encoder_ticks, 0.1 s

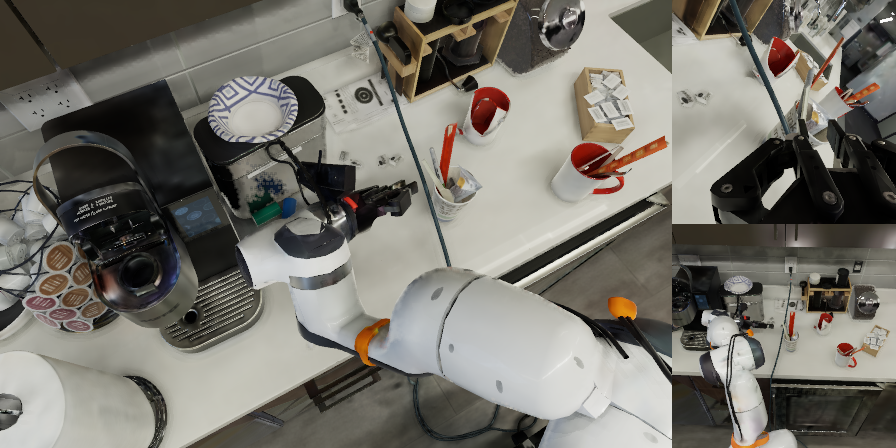R joints 26 36 -1 -89 -68 88 -94, 666 40 162, 18 -94 -28, -69 -33 64, 26. Camera 334 342 902, 39 -19 -90, -43 -90 0
2349,2462,2035,1033,1278,3053,977,26

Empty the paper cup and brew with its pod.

2348,2481,2034,1053,1269,3046,978,26
